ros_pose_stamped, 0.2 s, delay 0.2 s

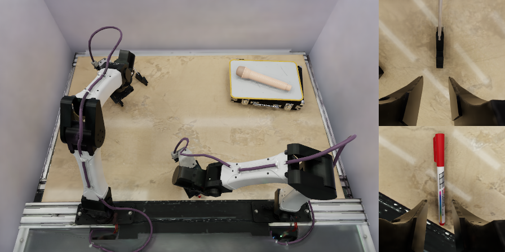R 93 3 34, 41 31 -86, 57 -82 -2, 34. L 448 296 83, 36 45 -82, 74 -67 -5, 38. Camera -172 12 959, 48 0 -88, -1 -100 0
right_pose: {position: {x: 0.0932, y: 0.0029, z: 0.0337}, orientation: {x: -0.922, y: -0.283, z: -0.248, w: 0.089}}
right_gripper: {position: 0.0340}
left_pose: {position: {x: 0.4480, y: 0.2963, z: 0.0827}, orientation: {x: -0.875, y: -0.379, z: -0.265, w: 0.141}}
left_gripper: {position: 0.0377}

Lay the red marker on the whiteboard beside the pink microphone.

right_pose: {position: {x: 0.0976, y: 0.0103, z: 0.0364}, orientation: {x: -0.921, y: -0.272, z: -0.265, w: 0.082}}
right_gripper: {position: 0.0345}
left_pose: {position: {x: 0.4477, y: 0.2961, z: 0.0825}, orientation: {x: -0.875, y: -0.379, z: -0.265, w: 0.141}}
left_gripper: {position: 0.0379}
